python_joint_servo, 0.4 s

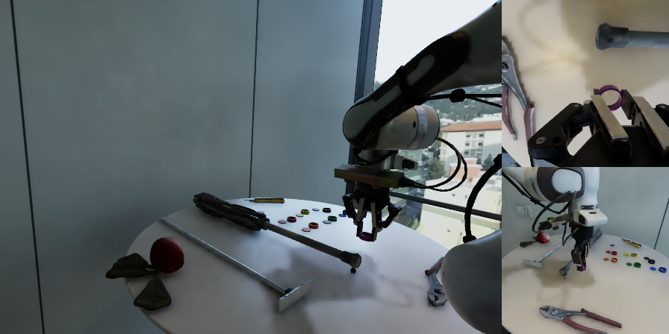R joints -34 -33 2 -154 1 122 52, 311 -190 77, 1 0 -100, 100 8 1, 32. Camera 18 470 347, 74 -66 -16, -66 -75 4
arm.servo_j([-0.589, -0.569, 0.035, -2.683, 0.013, 2.137, 0.906])
arm.gripper.move(0.032)

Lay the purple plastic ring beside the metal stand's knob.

arm.servo_j([-0.577, -0.631, 0.065, -2.716, 0.025, 2.097, 0.962])
arm.gripper.move(0.000)
